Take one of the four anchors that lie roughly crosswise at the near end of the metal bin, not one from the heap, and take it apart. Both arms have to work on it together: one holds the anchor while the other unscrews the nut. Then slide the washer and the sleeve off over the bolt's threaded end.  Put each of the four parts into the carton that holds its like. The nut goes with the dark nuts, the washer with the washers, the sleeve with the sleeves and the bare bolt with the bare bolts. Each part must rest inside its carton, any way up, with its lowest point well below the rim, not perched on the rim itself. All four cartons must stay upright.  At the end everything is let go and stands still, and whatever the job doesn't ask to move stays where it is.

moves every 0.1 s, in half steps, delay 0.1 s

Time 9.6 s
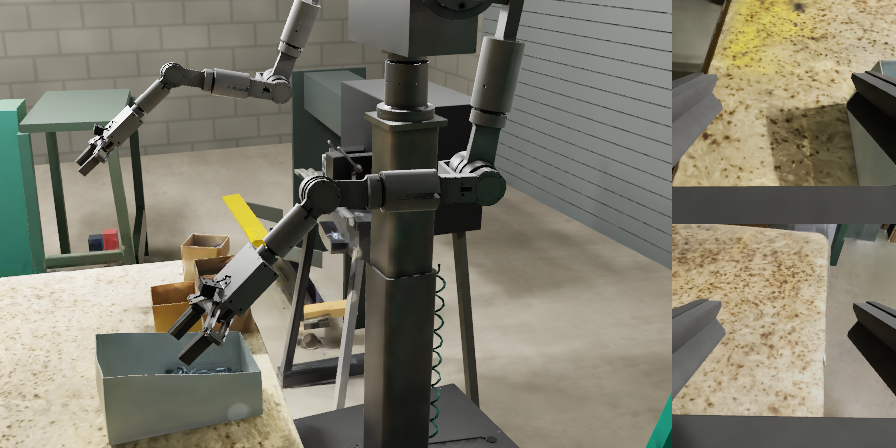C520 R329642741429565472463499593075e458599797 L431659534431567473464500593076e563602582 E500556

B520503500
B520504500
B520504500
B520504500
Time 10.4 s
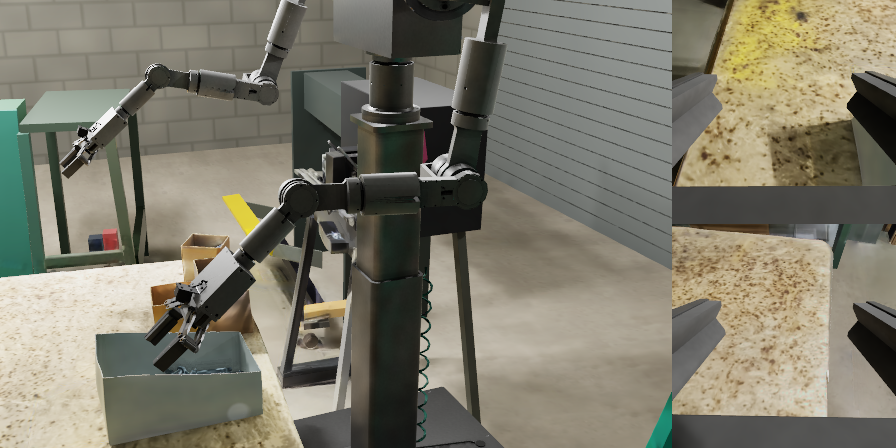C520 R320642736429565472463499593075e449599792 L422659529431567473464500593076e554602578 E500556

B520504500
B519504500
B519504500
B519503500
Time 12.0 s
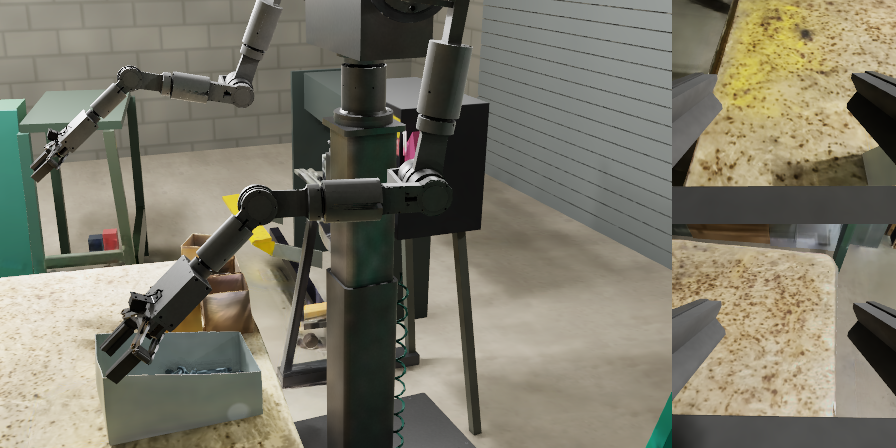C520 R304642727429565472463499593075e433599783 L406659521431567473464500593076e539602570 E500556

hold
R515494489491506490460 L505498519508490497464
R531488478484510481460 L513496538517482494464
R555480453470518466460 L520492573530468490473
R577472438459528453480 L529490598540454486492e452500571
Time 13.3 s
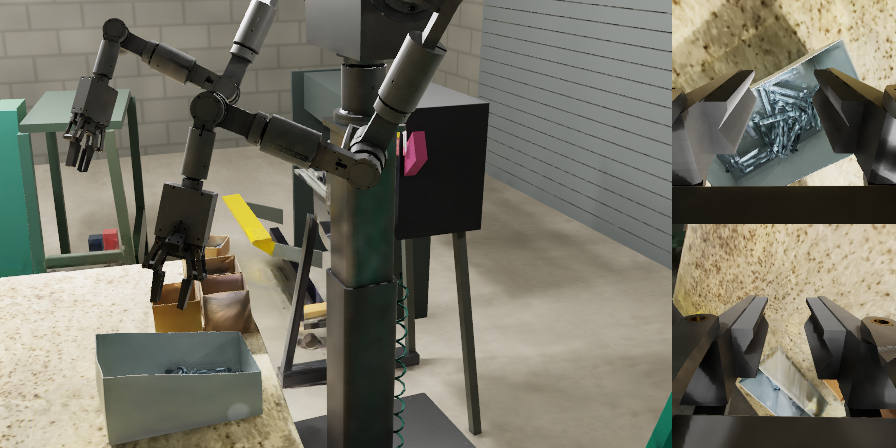C520 R347626695483584449551552569024e427589746 L424654572481596480402482506038e510597596 E500556

R589464430489534435500e478466454 L528486597513444479500e435476491
R585464433493534437500 L526486590510448480500
R586462431498534436500 L515490558505470487500
R588462432500532435500 L507494526502488494500
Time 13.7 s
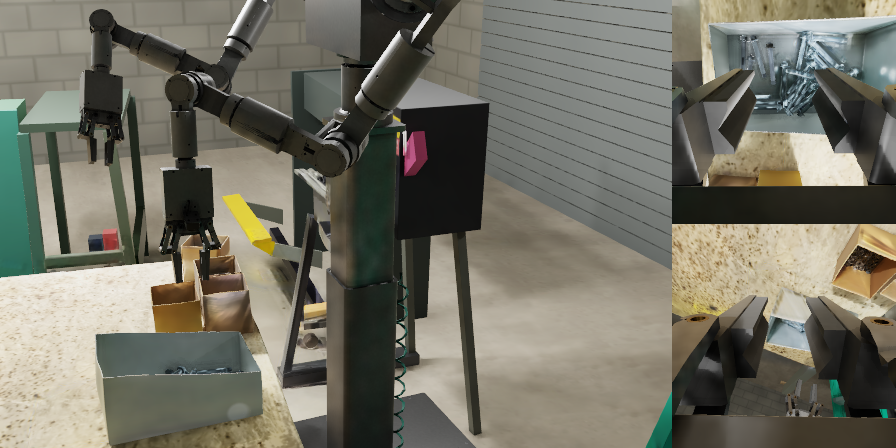C520 R366619681510582444587521546024e424581733 L430652592503599486407497465038e497592596 E500556

R588464432505530435500e493464458 L503498510501494498500e490498477
R588464432512530434500e493466465 Le492500467
R584464435515526437500
R584464435515526437500
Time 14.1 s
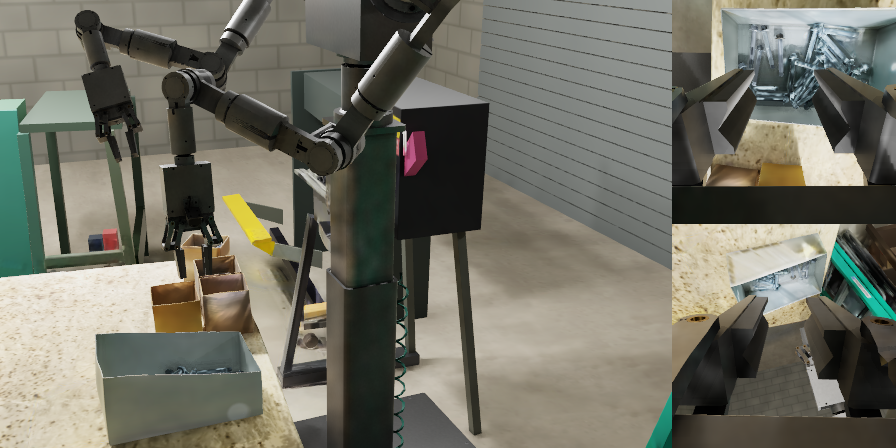C520 R385612667536574443593471522024e423572724 L431651595505599487408500461038e494591593 E500556

R563472450510520452500 Le495500470
R542480465506512470500e498498499 Le492500462
R520490482503504486500e496508509
R503498497
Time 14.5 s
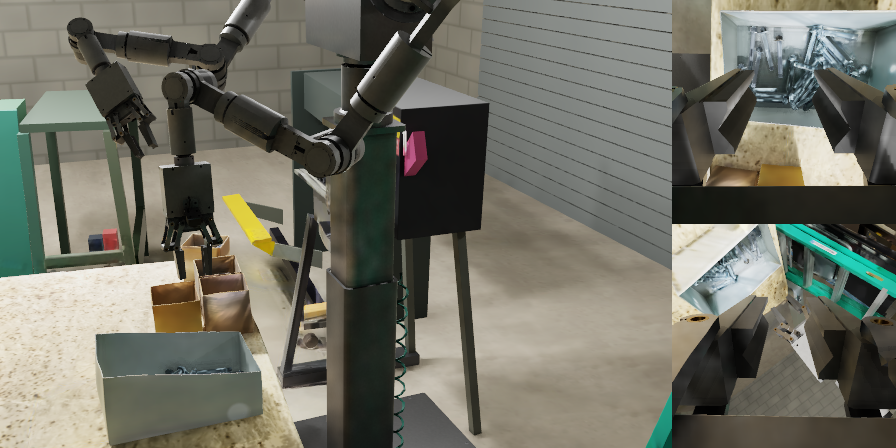C520 R397606657551564443581442507024e424568718 L431651594505599487408499461038e494591589 E500556

hold
hold
hold
R500514500e500514500 L500514500e500514496
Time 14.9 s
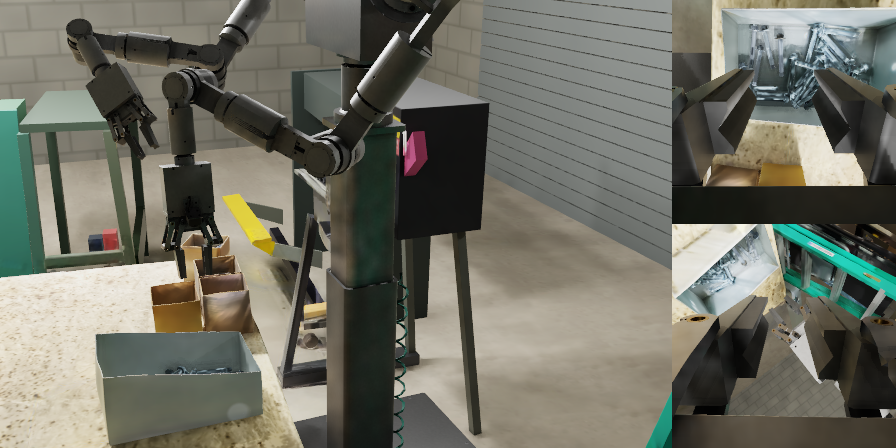C520 R398606657551564443581442507024e424568719 L431651595505599487408500461038e493592589 E500556

R500528500e500528500 L500528500e501528498
R500536500e500536500 L500536500e501536498
R500536500e500536500 L500536500e501536498
R500536500e500536500 L499536502e501536498
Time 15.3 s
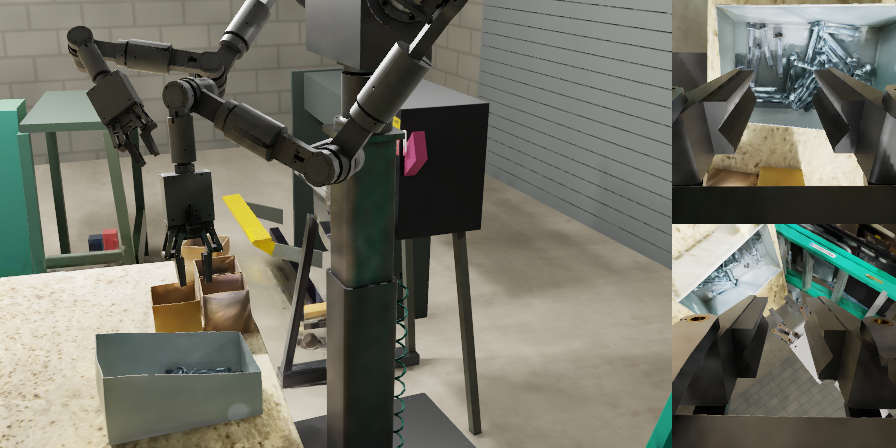C520 R398611657551564443581442507024e424573719 L431656595505599487408499461038e493596588 E500556

R500536500e500536500 L499534502e501536498
R500536500e500536500 L500534500e501536498
R500536500e500536500 L502536501e503536499
R500534500e500536500 L500536500e501536496
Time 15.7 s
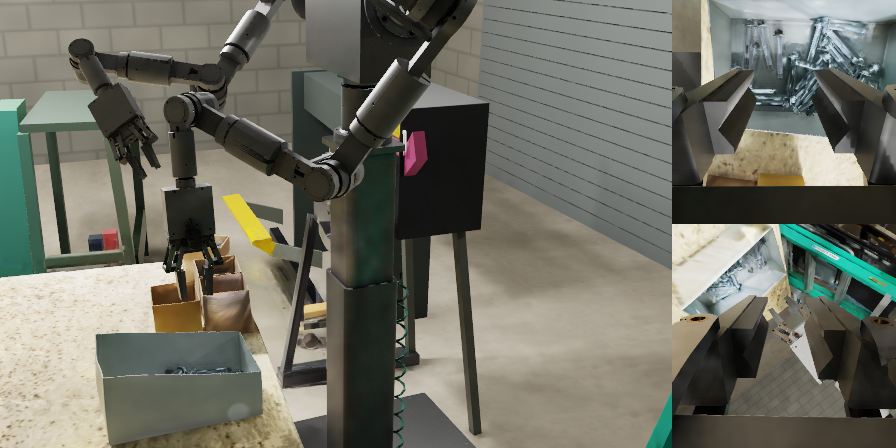C520 R398618657551564443581442507024e424580719 L431663595505599487408499461038e493603588 E500556

R500534500e500536500 L500536500e501536498
R500536500e500536500 L500536500e503536499
R502536501e500536500 L500536500e501536498
R500536500e500536500 L500536500e501536496
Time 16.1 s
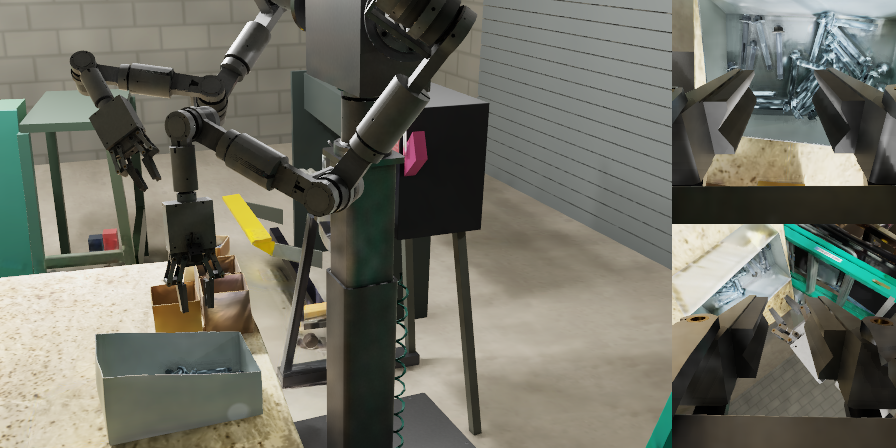C520 R398625657551564443581442507024e424587719 L431670595505599487408499461038e493610588 E500556

R500536500e500536500 L500536500e501538498
R500536500e500536500 L502536501e503536499
R500536500e500536500 L502536501e503536499
R500534500e501534498 L500536500e501536498
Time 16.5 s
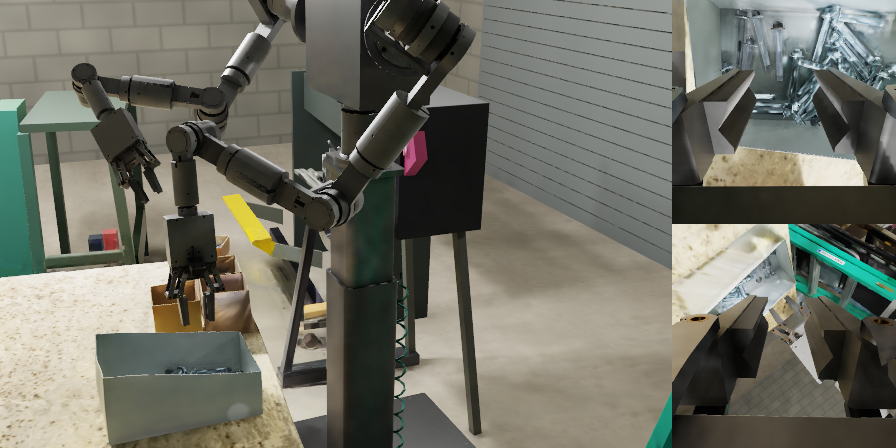C520 R398632657551564443581442507024e424594719 L431677595505599487408499461038e493617588 E500556

R500536500e501536498 L500536500e501536498
R500524500e500524500 L500524500e501524498
R500512500e500512500 L500512500e501512498
R500506500e500506500 L500506500e501506498
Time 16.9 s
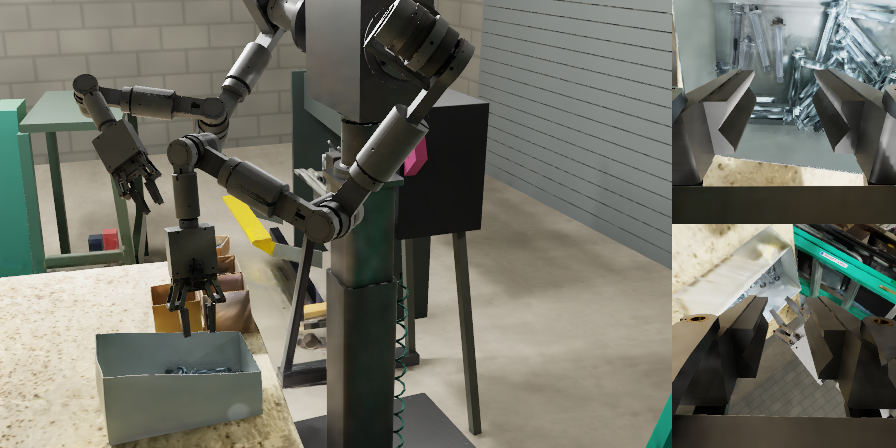C520 R398638657551564443581442507024e424600719 L431683595505599487408499461038e493622588 E500556

R502506501e501508498 L500506500e501508498
R500506500e501508498 L500506500e499510497
R500504500e500508496 L500506500e499512497
R502508501e501508498 L502508501e501510498
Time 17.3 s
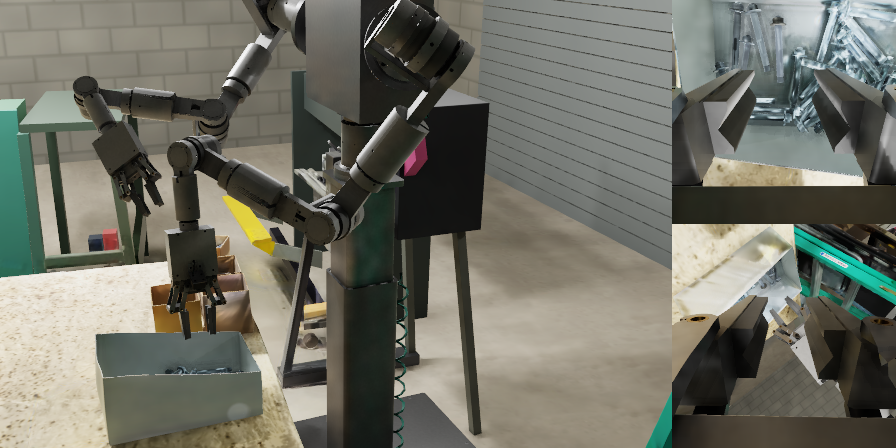C520 R398639657551564443581442507024e424600719 L431684595505599487408500461038e493623588 E500556

R501506498e500508500 L500506500e501508498
R500506500e500508500 L500506500e501510498
R500506500e501508498 L500506500e501512498
R500506500e501508498 L500508500e501510498
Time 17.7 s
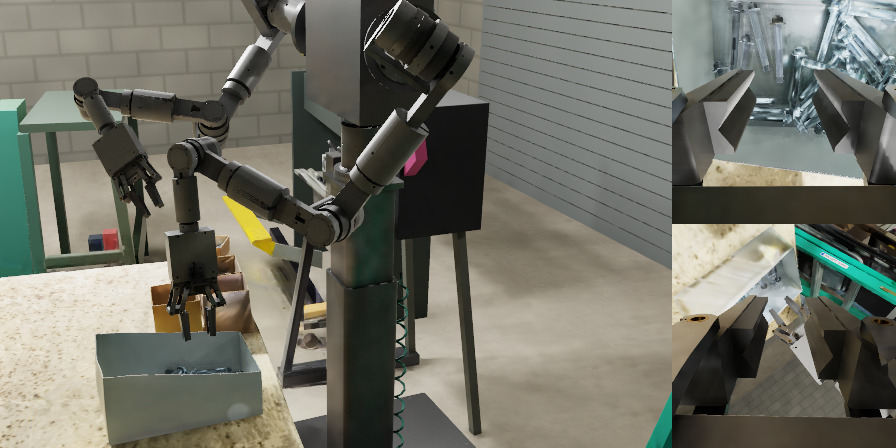C520 R398640657551564443581442507024e424601719 L431685595505599487408500461038e493624588 E500556

R500506500e501506498 L500506500e501508498
R500506500e501508498 L500506500e501510498
R500506500e501510498 L502506501e501512498
R500504500e501508496 L500504500e499512497
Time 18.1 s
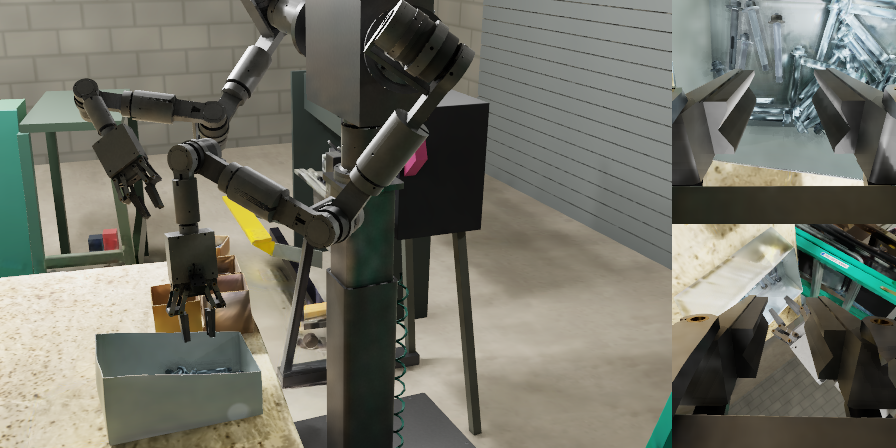C520 R398641657551564443581442507024e424602719 L431686595505599487408499461038e493625588 E500556

Re501504498 L500504500e501506498
Re502502501 Le501502498
Re502502501 Le501502498
Re502502501 Le501502498
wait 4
L504512495500500500480
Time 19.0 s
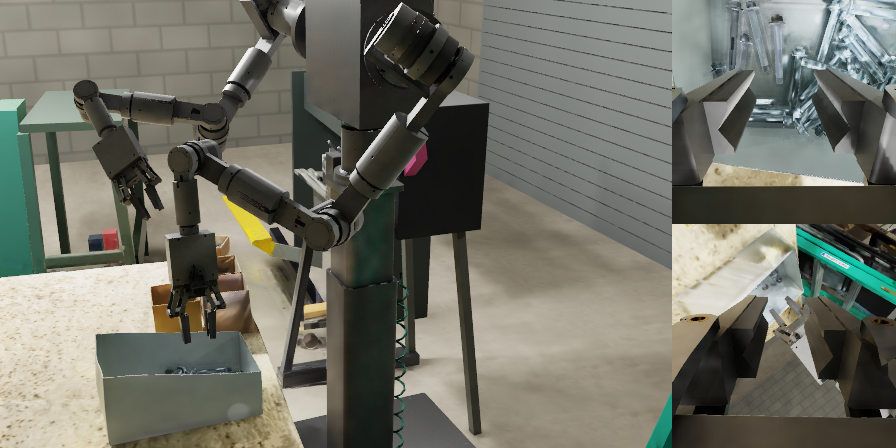C520 R398641657551564443581442507024e424603719 L431686595505599487408499461038e494626588 E500556

L506524490500500500480
L513544479500498500486
L518558471e527514448
L520564471500498500500e526514441
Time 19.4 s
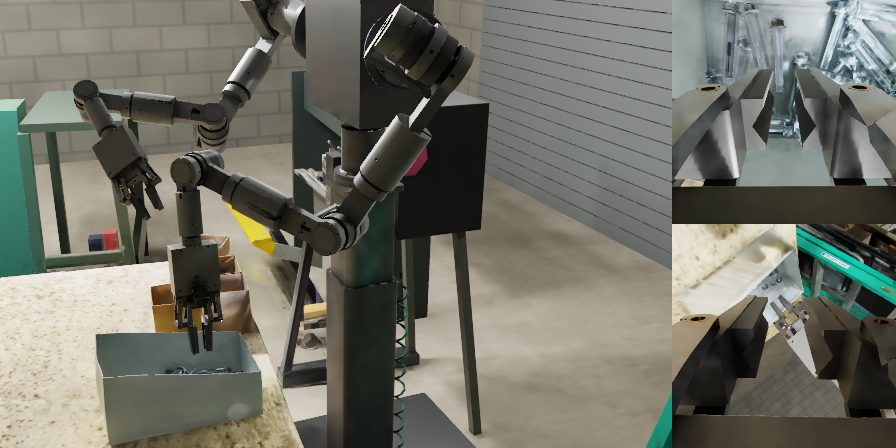C520 R398641657551564443581442507024e424603719 L432692592505599487408499460015e497628585 E500556

L519566469
L513560479
L507552488
L505536493e505502476
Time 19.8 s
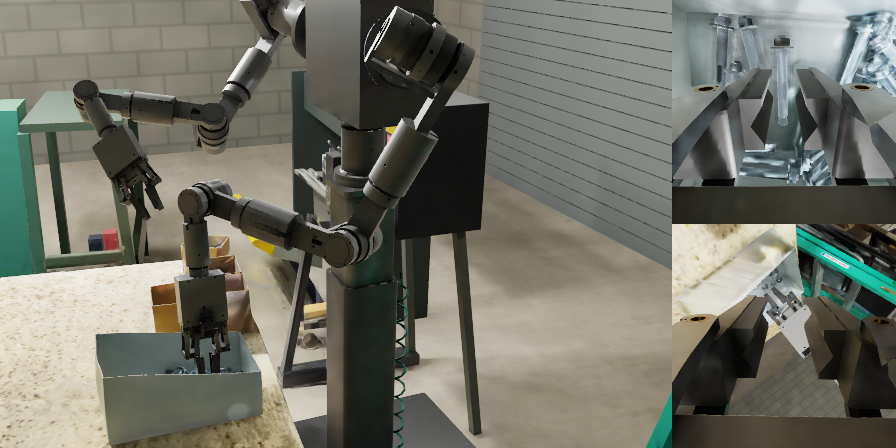C520 R398641657551564443581442507024e424603719 L435706587505599487409499459016e502630577 E500556

L501522496e500498474
L501512496
L501504498
hold
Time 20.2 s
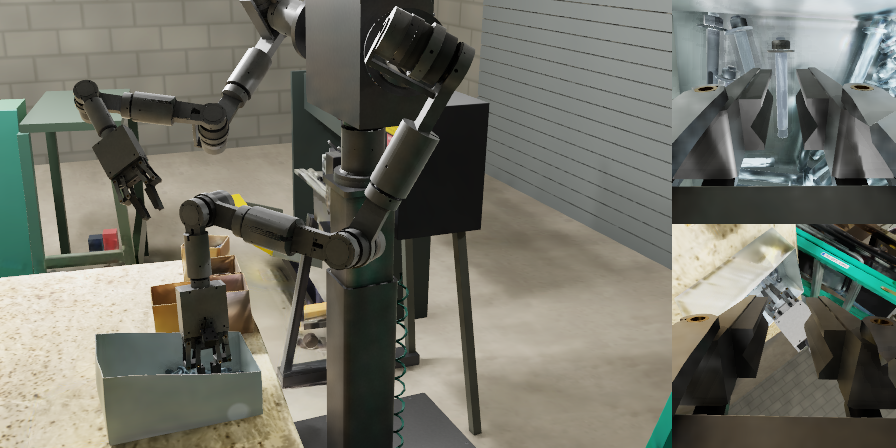C520 R398641657551564443581442507024e424603719 L436710586505599487408499460016e502630574 E500556

hold
L501508498
L501516496
L501522496
L503526497
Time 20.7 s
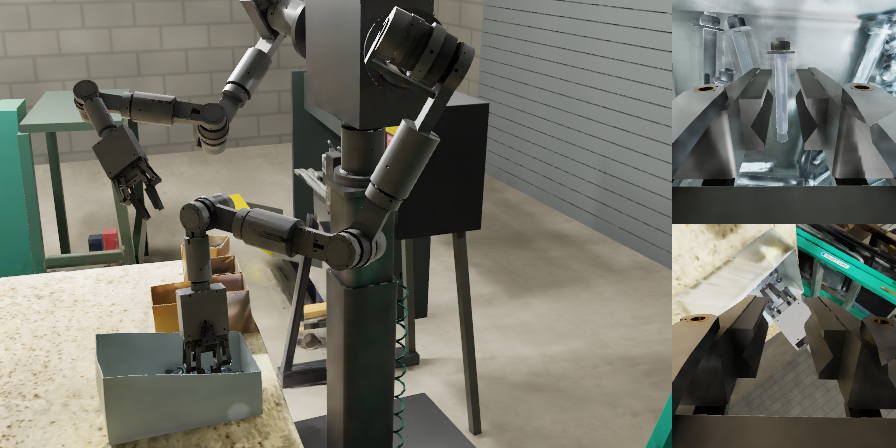C520 R398641657551564443581442507024e424603719 L436712586505599487409499460016e503630574 E500556

L504526495e499498480
L502526494e496498479
L501522496
L501518498
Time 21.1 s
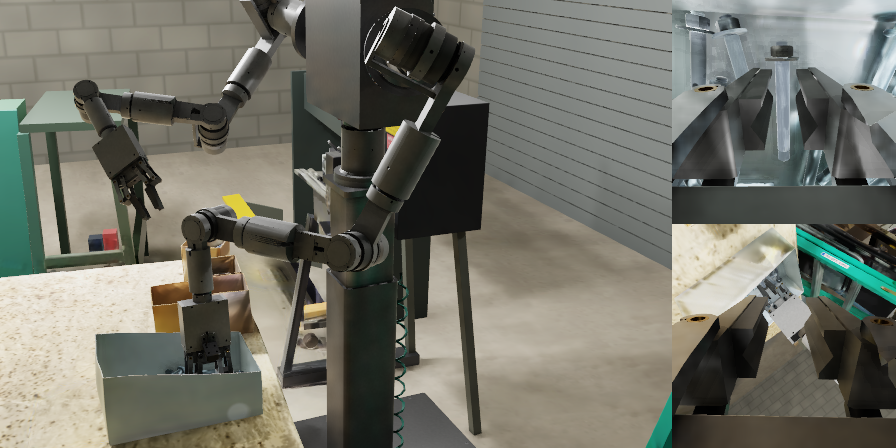C520 R398641657551564443581442507024e424603719 L437717585505599487408499460016e503630571 E500556

L500512500
L501508498
L501506498500498500484
L500502500500498500484
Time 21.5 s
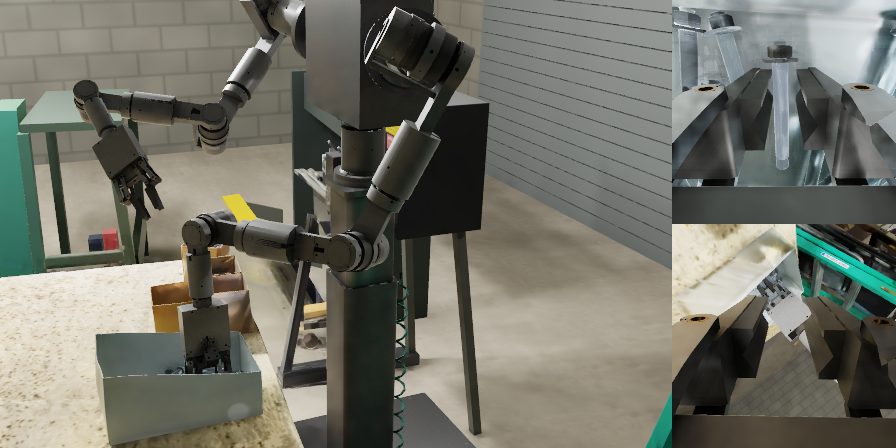C520 R398641657551564443581442507024e424603719 L437719585505599487409499459013e503630571 E500556

L500502500500500500491e495498491
L500502500500500500492e496498490
L501502498500500500492
hold
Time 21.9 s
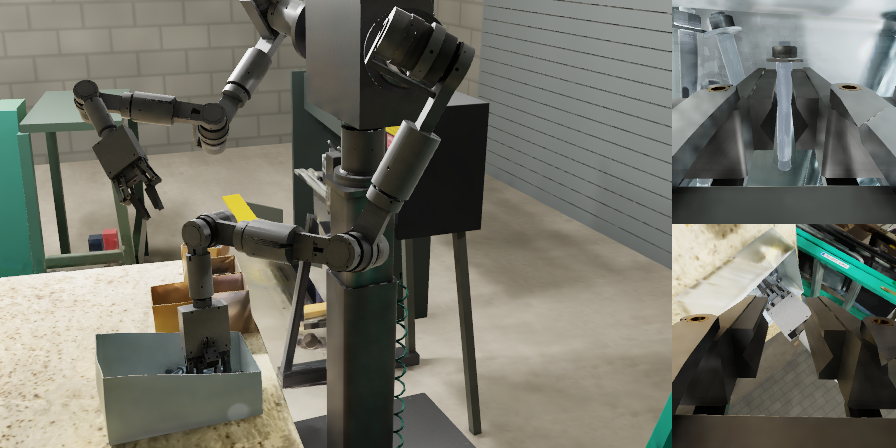C520 R398641657551564443581442507024e424603719 L437719585505599487409499459009e503629570 E500556

hold
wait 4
L500490500
L500478500
L500460500
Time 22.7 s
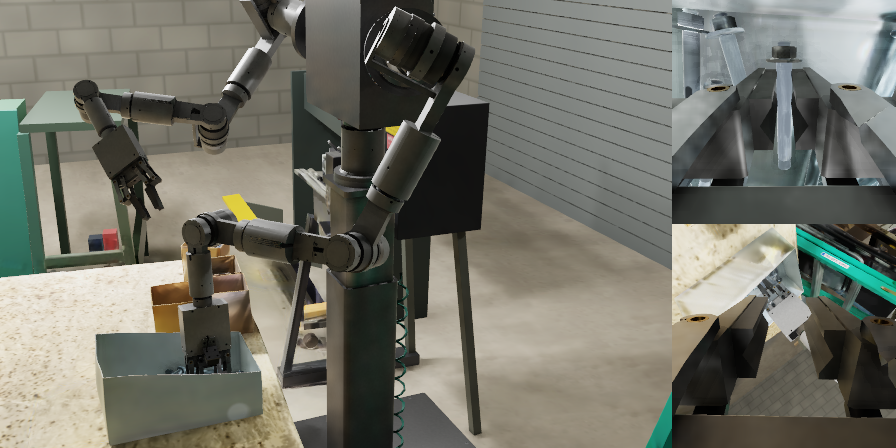C520 R398641657551564443581442507024e424603719 L437718585505599487409499459009e503629570 E500556

Re494518519 L500444500500502500492
Re490522524 L499432504497522497492
L497426507491538494492
L493420512485558494492
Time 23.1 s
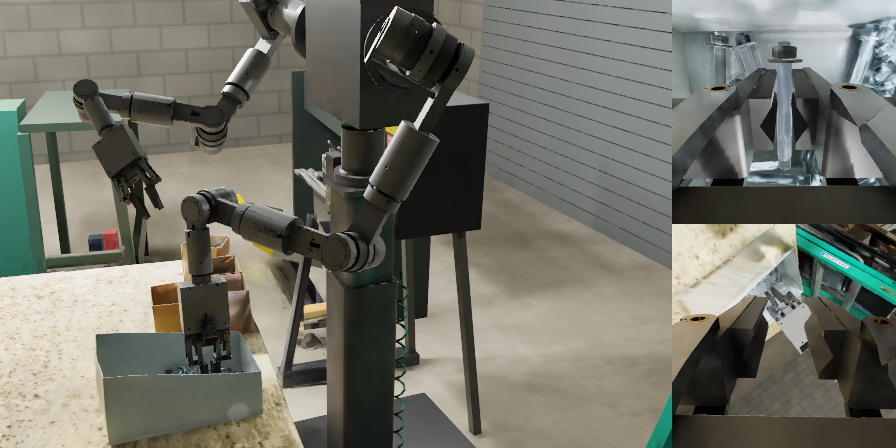C520 R397641657551564443581442507024e423605721 L437705585505599484405500469009e500628569 E500556

L491416516483574493492
Re490520524 L488426525483576495492
Re489522528 L484438530481576499492
L481448536480576503492
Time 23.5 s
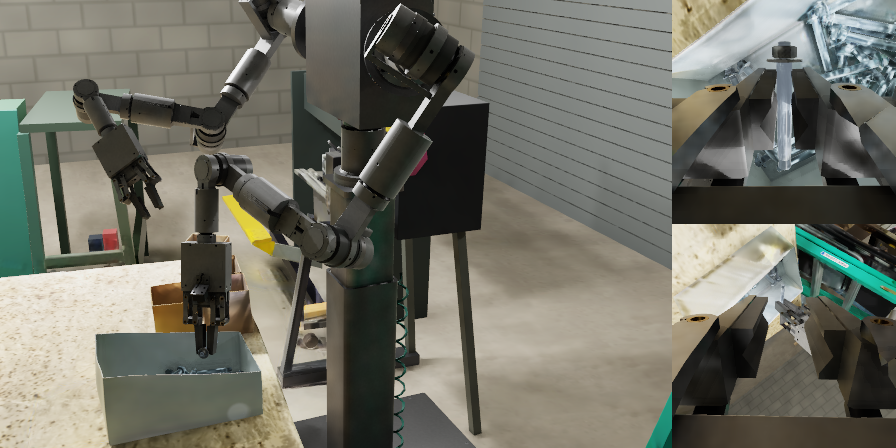C520 R398640657551564443581442507024e422606723 L434688590497596471403504524009e492624569 E500556

L480454539479578504492
L479456546481578505492
L477458547482576508492
Re490518524 L476464555484578513492
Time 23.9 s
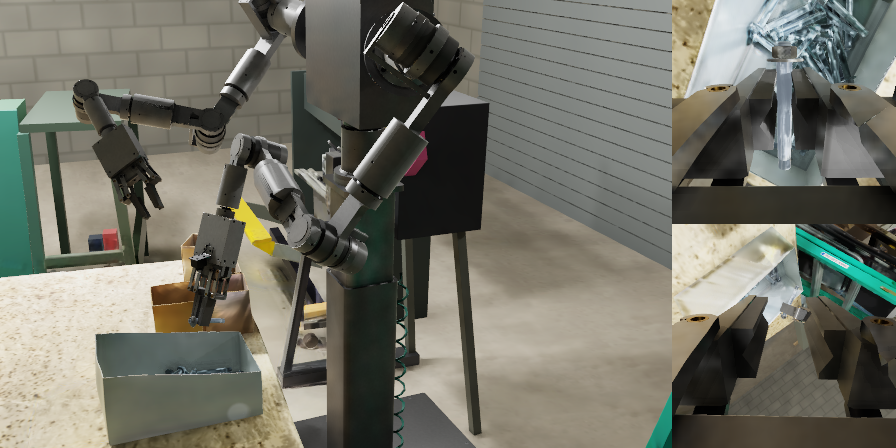C520 R398641657551564443581442507024e421607724 L430677600474590466433509574009e487620567 E500556

Re490518526 L473470560489578517492
L472474564491578518492e503492456
L472474564491578518492e508490449
R503502499 L471474566493574519492
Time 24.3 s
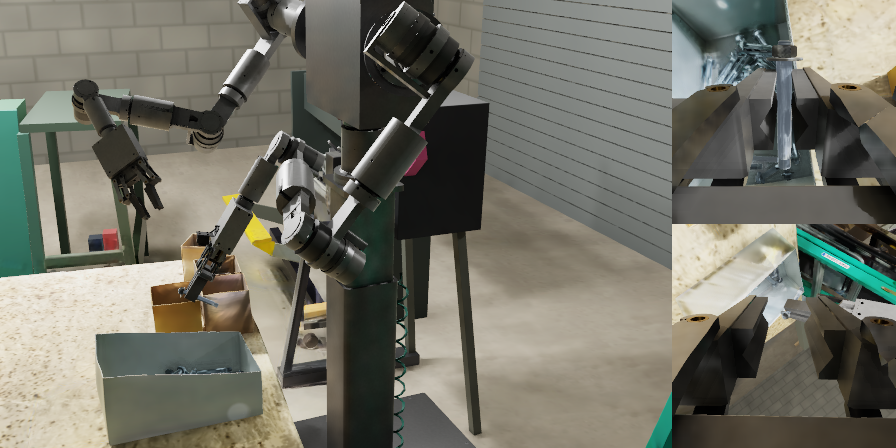C520 R397641657551565443581442507024e420609727 L423670614446583483487512598009e485617558 E500556

R503502497 L472476569493574519492
R510512491e499518519 L470478574495572517492
R518522481e507522520 L467478577500566517492e502470436
R525532476 L473482567501554513492e509480452
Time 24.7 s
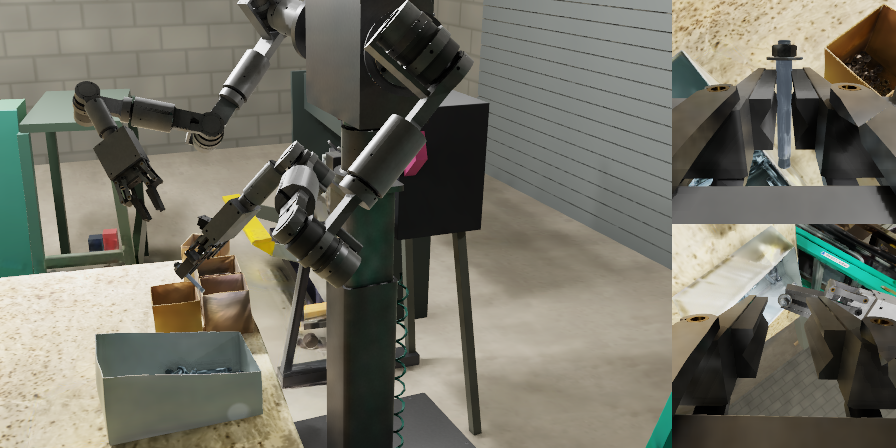C520 R399642655551564443581442507024e421610728 L417664631434574515540518590009e483609545 E500556

R532538468 L481490557503542508492
R535540467 L488496530502524505492
R534540468 L498500506502508501492
R525530476e509518516 L502504501
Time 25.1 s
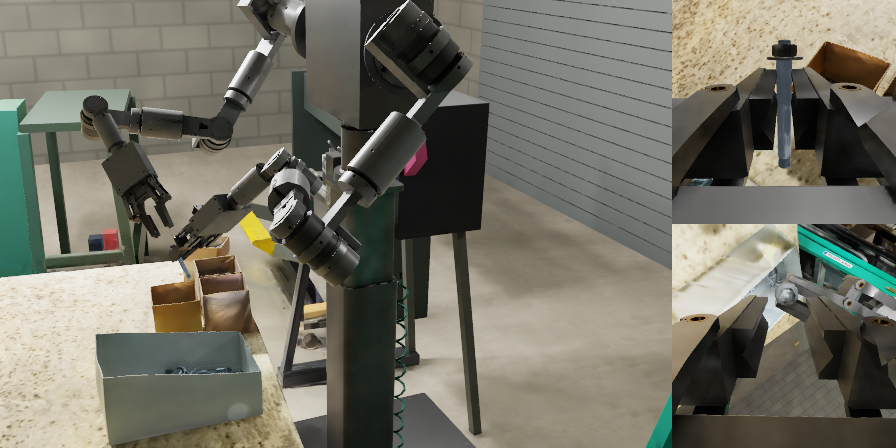C520 R405650649551564443581442507024e425613729 L412661641435569533560520577009e483605538 E500556

R517520483e498518521 L501506498e513516505
R509510493 L503504499e513516505
R503502499 L504506500
L503506499
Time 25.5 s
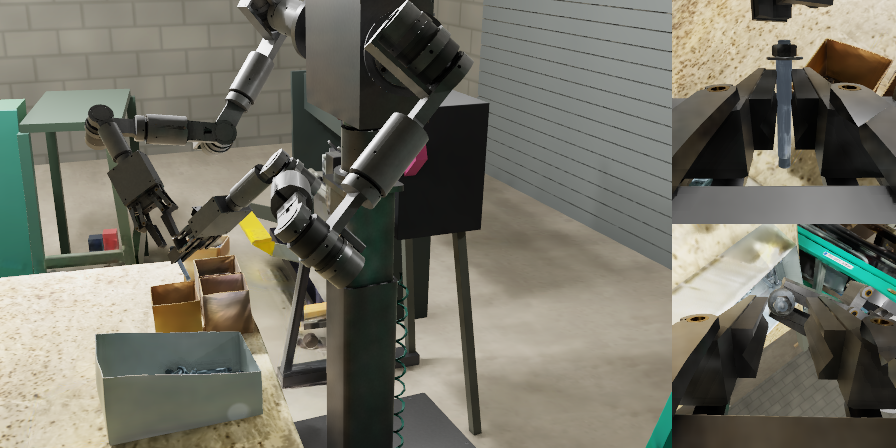C520 R408653646551564443581442507024e427615730 L412661640436569533561520577009e484606537 E500556

L503504499
hold
hold
hold
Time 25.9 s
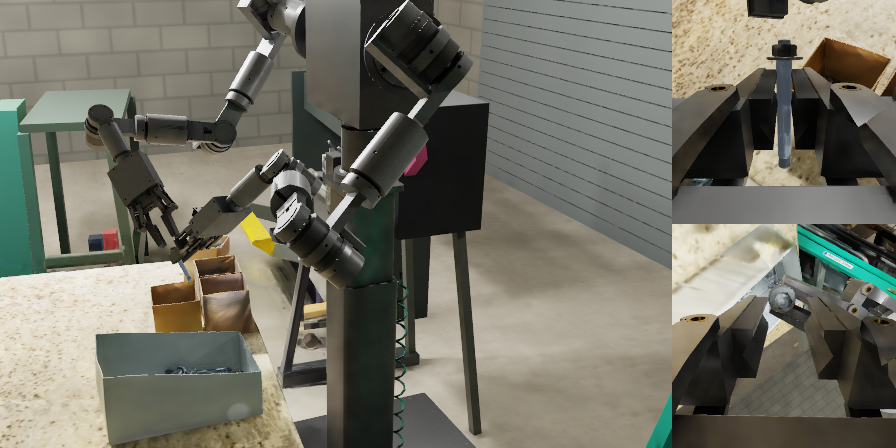C520 R408653646551564443581442507024e427615730 L413662640436569533561520577009e484606537 E500556

hold
hold
R503506499
R503510497497498503500
R507514494494494504500
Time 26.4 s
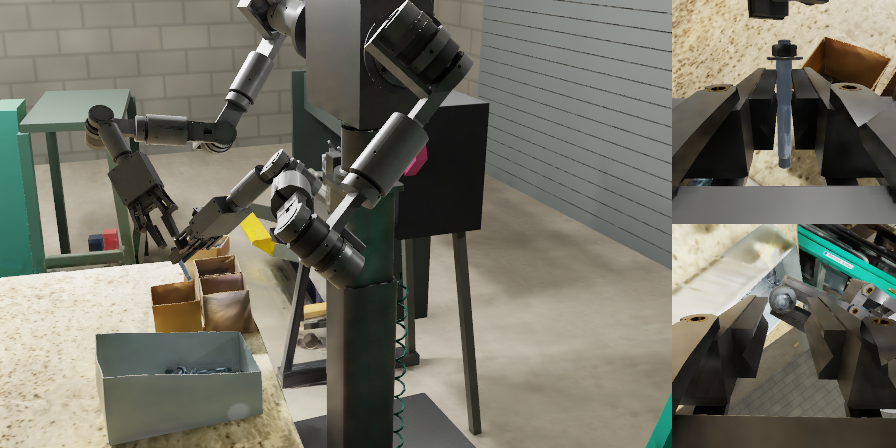C520 R408654646551564443581442507024e427615731 L413662640436569533561520577009e484606537 E500556

R509518493496494505500e493512519
R507516492e493512519
R505514493
R504508495
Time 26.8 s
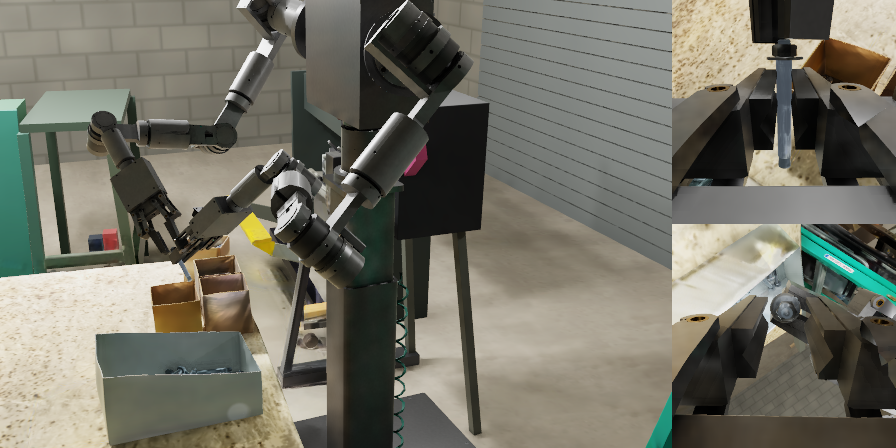C520 R410657644551564443582444511024e426617733 L413662640436569533561520577009e484606537 E500556

R503506497
R503502497
Re492506510
Re491506511
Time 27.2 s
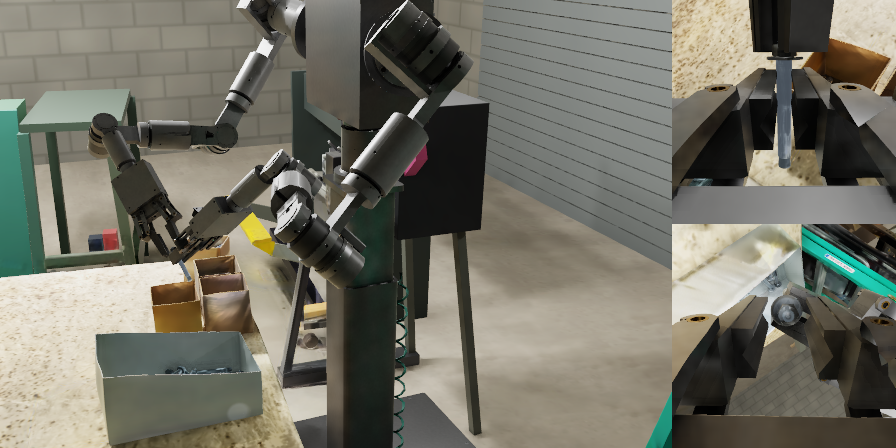C520 R411657643551564443582444511024e427617733 L413662640436569533561520577009e484606537 E500556

R497502501
hold
hold
hold
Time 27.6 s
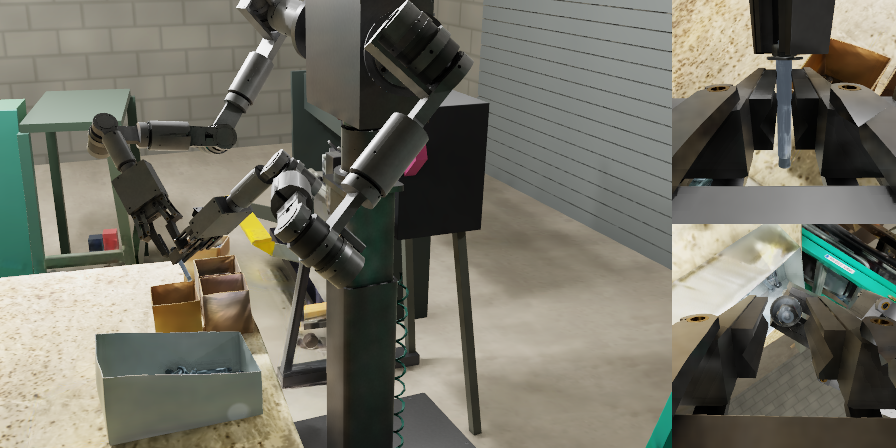C520 R410658644551564443582444511024e426618735 L413662640436569533561520577009e484606537 E500556

hold
R500502500500498500475
R500502500500498500475
R500502500500500500485
R500502500500500500493
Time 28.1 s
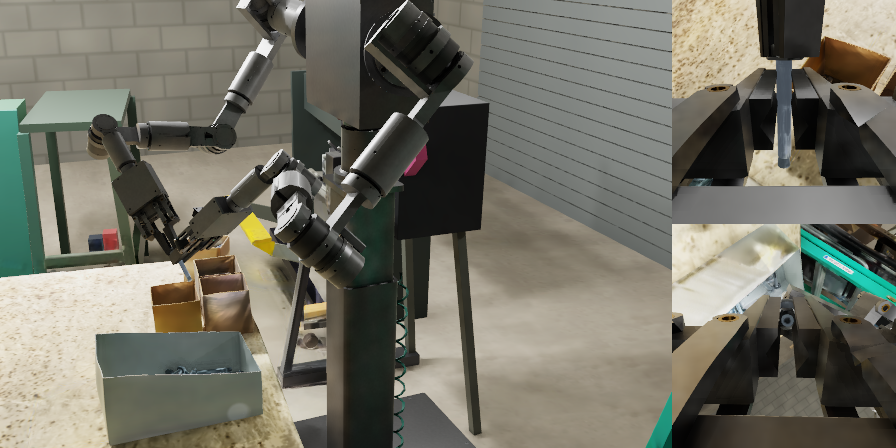C520 R411658644552564443582444511007e426618735 L413662640436569533561520577009e484606537 E500556

R500502500500500500493
R500500500500500500493
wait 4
L500500500500500500514
L498500499499500502511
L500502500500500500509
hold
